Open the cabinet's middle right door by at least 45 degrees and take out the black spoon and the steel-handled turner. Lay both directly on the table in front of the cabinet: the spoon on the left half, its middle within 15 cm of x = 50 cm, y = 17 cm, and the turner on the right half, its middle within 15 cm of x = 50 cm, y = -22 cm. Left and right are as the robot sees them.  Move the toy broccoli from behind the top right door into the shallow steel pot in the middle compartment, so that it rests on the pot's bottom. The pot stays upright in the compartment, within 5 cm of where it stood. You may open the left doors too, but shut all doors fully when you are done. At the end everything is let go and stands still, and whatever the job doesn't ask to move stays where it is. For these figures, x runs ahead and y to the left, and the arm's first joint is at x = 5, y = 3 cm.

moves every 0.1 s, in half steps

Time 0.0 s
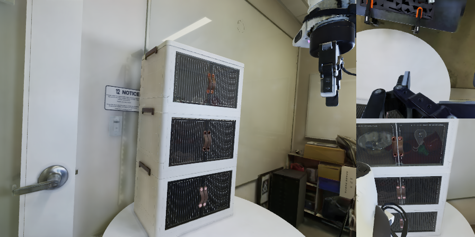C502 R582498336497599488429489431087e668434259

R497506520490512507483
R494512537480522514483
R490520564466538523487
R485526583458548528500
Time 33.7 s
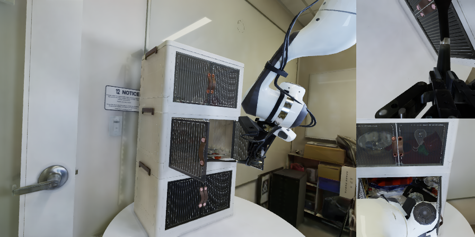C502 R578554425477590537505463593010e611426318

R501490490501496504490
R501490490501496504490
R503492492
R503492494
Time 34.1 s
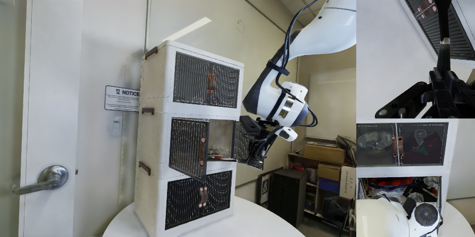C502 R578553424475590537504463593010e613425318

R503494497
hold
hold
hold
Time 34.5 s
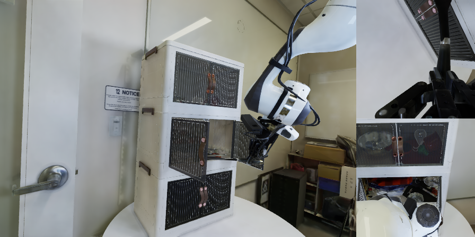C502 R578552424474589537504463593010e614425317

R500504503
R501504504
R501504504
R501504504
R501504504
R501504504
R493526496499490493490
R484548487497482489490
R476572479496474487490
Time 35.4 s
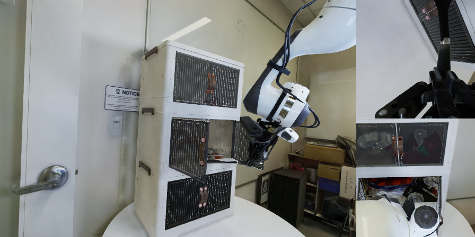C502 R577556422475590535498463593010e612426318

R470586476494468486490
R470584482493470487490
R469584483493468490490
R466586483493466493490
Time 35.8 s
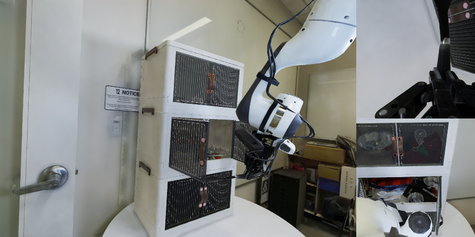C502 R573568416477593529481466592010e605430322

R466582483493466496490
R465584482493466499490
R463584480494466500490
R462586479494466500490
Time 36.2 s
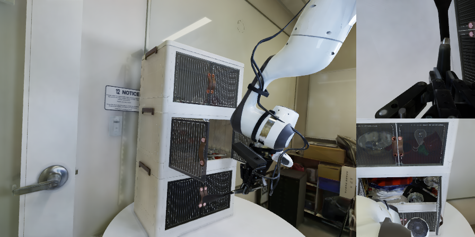C502 R569580411475594522465470589010e599435327

R462588476494466503490
R463588475496466504490
R463588475497466506490
R463588475499468507490
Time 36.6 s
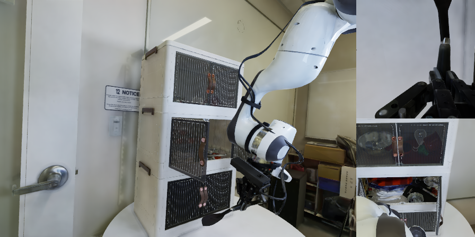C502 R566591405471594516452471583010e594441331

R463588475500470508490
R463588475503472508490
R465590473504474507490
R465590473506476508490e462564533
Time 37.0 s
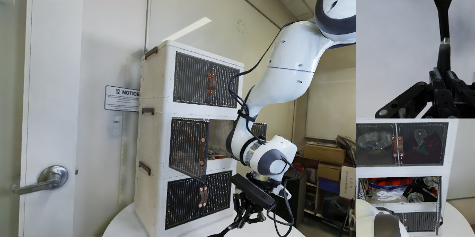C502 R561605398466593512441469575010e587449336

R466590472507478507490e459566527
R467590476508480506490
R470592479511484506490
R476578487510488504490
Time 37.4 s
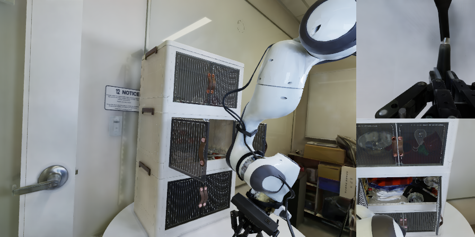C502 R557617392463592512436465569010e582457338

R480574494508490503490
R482572499507492501490
R486562508507494501490
R490552513504496501490
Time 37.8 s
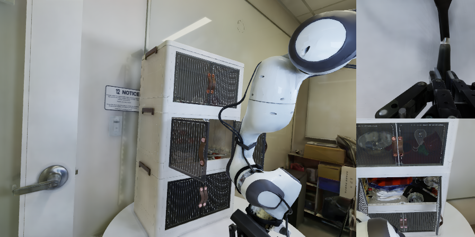C502 R555627389462591513435463566010e578466340

R494542517
R496534518
R496520518
R496512518
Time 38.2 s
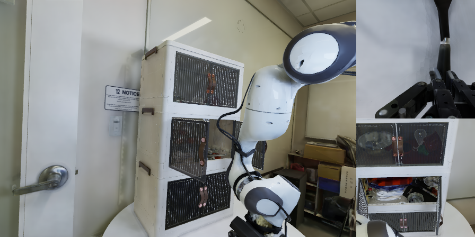C502 R555633389462591513434463566010e576471341

R496504516504498501519
R496500516504498501519
R497498514504498501518
R497498514504496501508
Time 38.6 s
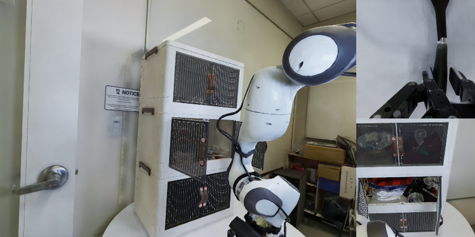C502 R555633390461591514434462565029e575472341

R499500510
R499502504
hold
hold
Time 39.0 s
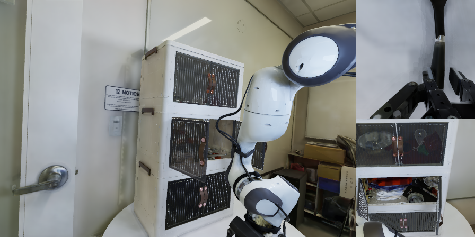C502 R555633391461591514434461564028e574472340

hold
hold
hold
R510476496
R518454493
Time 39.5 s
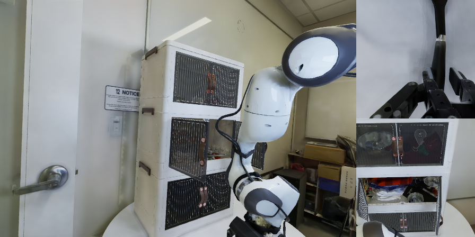C502 R555634391461591514433461564028e574471339

R523424500499510499500
R524394507499520496500
R516372524497534494500
R509360537496544496500
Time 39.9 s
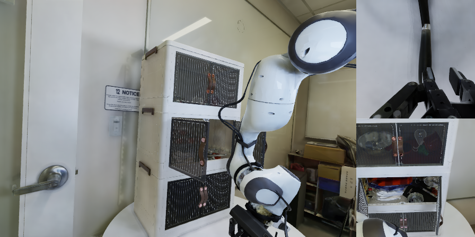C502 R558623396465592520440462570028e577464338

R503356551494550500493
R503356557492552503493
R507358566490550510495
R510356578490550516500
